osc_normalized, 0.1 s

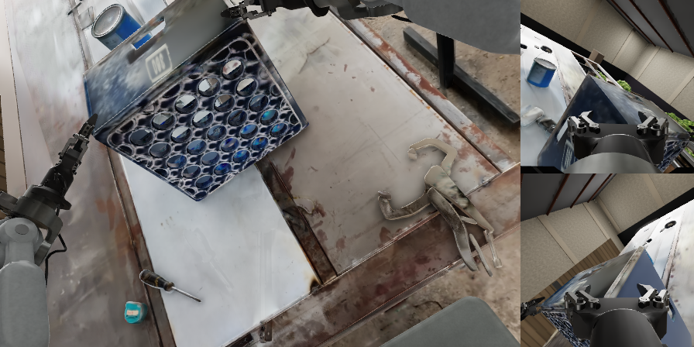R 811 -145 398, 73 67 -13, 51 -66 -55, 89. L 812 249 398, 76 -63 -15, -47 -70 54, 89. Camera 120 -111 863, 57 16 -81, -40 -81 -44

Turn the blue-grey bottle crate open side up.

[0.030, 0.026, -0.017, 0.000, 0.000, 0.000, -1.00, 0.030, -0.035, -0.019, 0.000, 0.000, 0.000, -1.00]
